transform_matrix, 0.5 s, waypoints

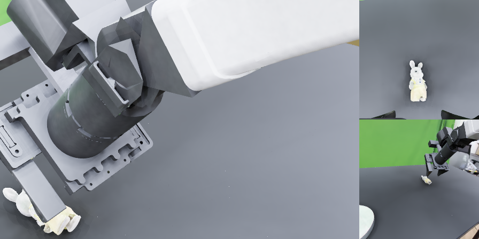R 501 -13 83, 64 -6 -76, -8 -100 1, 74. Camera 188 237 475, 47 -64 -61, -80 -59 0
matrix: 0.761 -0.083 0.643 0.501 -0.056 -0.997 -0.062 -0.013 0.646 0.011 -0.763 0.083; gripper: 0.074

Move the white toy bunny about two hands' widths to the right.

matrix: 0.772 -0.023 0.636 0.539 -0.008 -1.000 -0.026 -0.015 0.636 0.015 -0.772 0.032
